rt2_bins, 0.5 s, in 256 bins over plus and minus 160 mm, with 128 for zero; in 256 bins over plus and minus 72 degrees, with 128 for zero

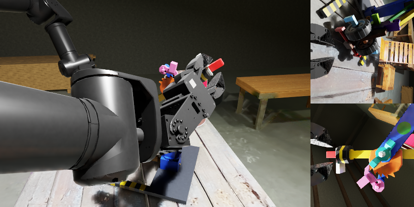R 640 -118 327, 64 75 18, -54 27 80, 33. L 349 118 51, 23 -86 -46, -97 -25 -1, 23. Camera 424 -588 467, 16 90 -41, 99 -17 0

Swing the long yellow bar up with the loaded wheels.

0 131 131 129 128 128 128 162 128 128 128 128 128 128 192
